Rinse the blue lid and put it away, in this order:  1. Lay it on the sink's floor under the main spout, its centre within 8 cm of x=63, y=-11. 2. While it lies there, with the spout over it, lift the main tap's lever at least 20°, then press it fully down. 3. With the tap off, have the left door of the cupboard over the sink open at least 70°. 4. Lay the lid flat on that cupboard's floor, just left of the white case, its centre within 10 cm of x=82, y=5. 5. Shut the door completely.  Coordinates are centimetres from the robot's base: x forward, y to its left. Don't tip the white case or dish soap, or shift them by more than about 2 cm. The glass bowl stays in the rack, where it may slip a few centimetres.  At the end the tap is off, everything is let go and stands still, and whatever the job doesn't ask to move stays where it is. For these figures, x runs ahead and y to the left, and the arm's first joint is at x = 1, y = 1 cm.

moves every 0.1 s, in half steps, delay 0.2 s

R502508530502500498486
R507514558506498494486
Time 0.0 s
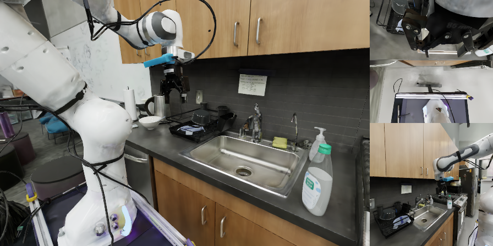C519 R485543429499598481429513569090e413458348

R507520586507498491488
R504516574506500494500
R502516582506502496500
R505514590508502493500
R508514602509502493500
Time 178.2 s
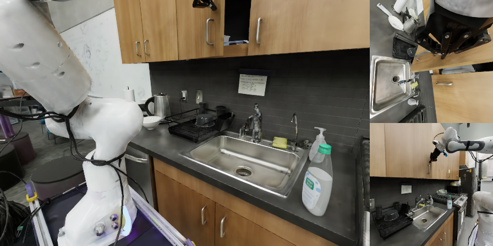C519 R533450459566557548452582468000e439462331

R582490574502496494500
R563492567502496496500
R566492573500496496500
R566492579500494496500
R569490581502494496500
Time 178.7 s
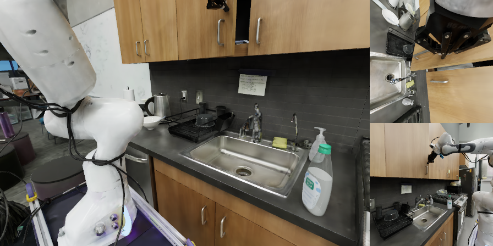C519 R546450465567556548454583468000e444458340

R569492583502494496500
R563492581500496494500
R552490574500496494500
R542488569500498494500
R533488564
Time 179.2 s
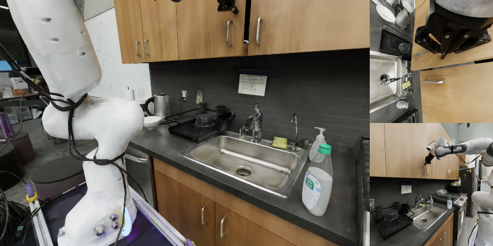C519 R558450474566556550454583468000e449456351

R527488556
R518490547
R513490543
R511492541
R509492539
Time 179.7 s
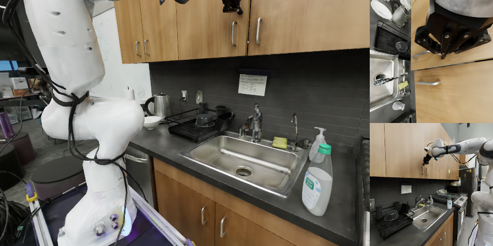C519 R563449479567556550455583468000e450455360

R511494539
R511494541
R509494541
R507494538
R503494534
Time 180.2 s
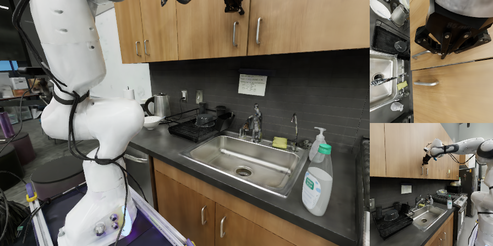C519 R566449481566556550454583468000e451455363

R498494530
R496494528
R496496526
R496496526
R496496526
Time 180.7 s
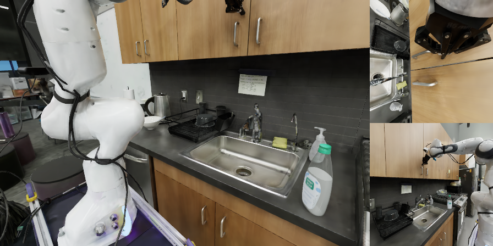C519 R567449481566556550455583467000e451455365

R496496526
R496496526
R496496526
R496496526
R496496526
R496496526
R476492506502498496540
R457490483502498496540
R450486476502498496540
R436490457504498498540
R431500445502498500540
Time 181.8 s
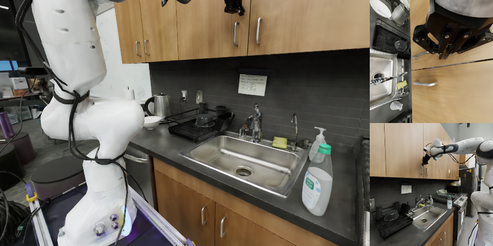C519 R564447480567555550457584467023e450455361

R431506441500500502540
R442510456500500502540
R449512462500500502538
R455514469500500500528
R458516471500502500518
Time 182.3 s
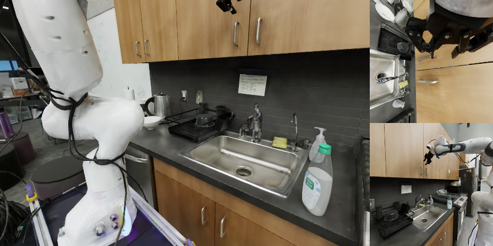C519 R556445471566554551457584467076e448456350

R460514475500502500509
R464514477
R468512480
R470512480
R471512482
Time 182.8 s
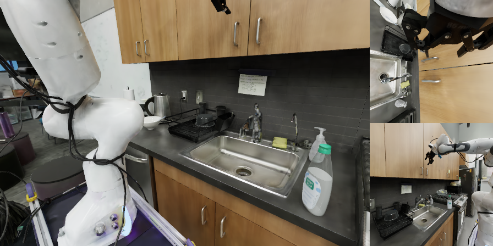C519 R552445467566554552457584467089e447457344

R471512482
R475512486
R479512492
R484512495
R486512497
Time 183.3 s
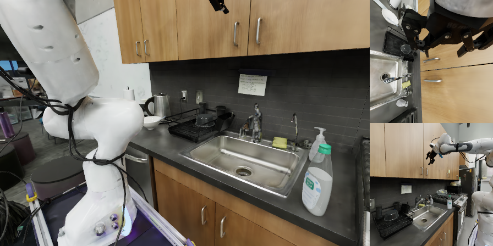C519 R550445465565555552457584467089e446458341

R488510497
R488510497
R488508497
R492506497
R496504496
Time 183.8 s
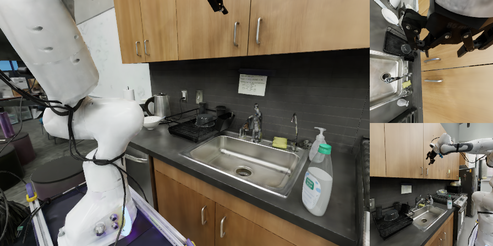C519 R549446465566555551457584467089e446458340

hold
hold
hold
hold
hold
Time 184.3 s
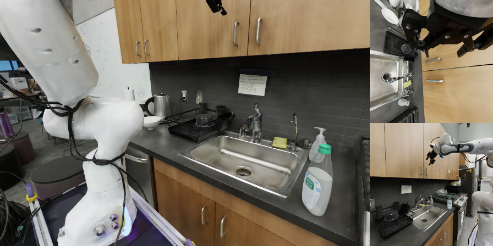C519 R548446465567554551457584467089e446459339

hold
hold
hold
hold
hold
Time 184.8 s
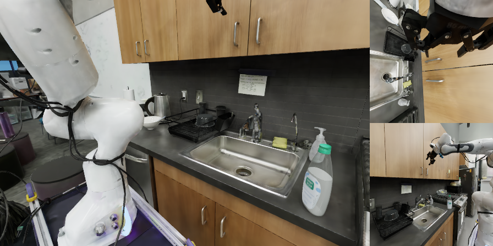C519 R548446465567554551457584467089e446459339

hold
hold
hold
hold
hold
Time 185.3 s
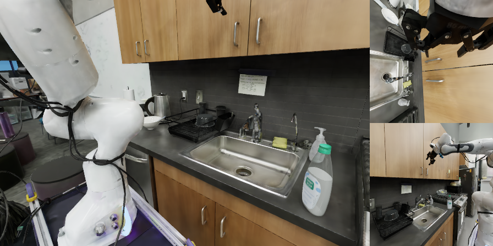C519 R548446465567554551457584467089e446459339

done
